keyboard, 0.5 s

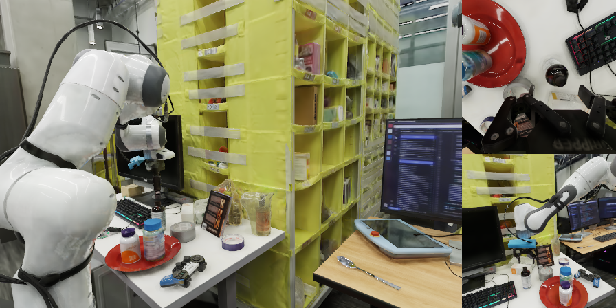R -330 326 1088, -1 100 2, -29 -3 96, 82. Camera 489, -1 14 99, 100 4 0

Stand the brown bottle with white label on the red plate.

> a1 w6
